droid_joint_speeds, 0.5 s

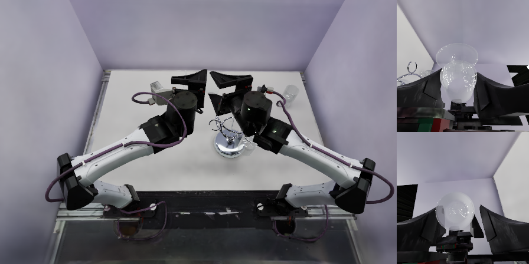R joints 54 70 67 -1 35 93, 296 -12 413, 94 33 -6, -6 -1 -100, 86. L joints -59 72 71 -3 -53 -92, 304 31 421, 99 -9 -4, 4 -3 100, 67. Camera -203 58 957, 51 -3 -86, -1 -100 3

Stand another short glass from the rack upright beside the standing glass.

[0.01, 0.00, -0.01, 0.02, 0.01, -0.01, 0.00, -0.01, 0.01, 0.00, 0.00, -0.01, 0.00, 0.37]
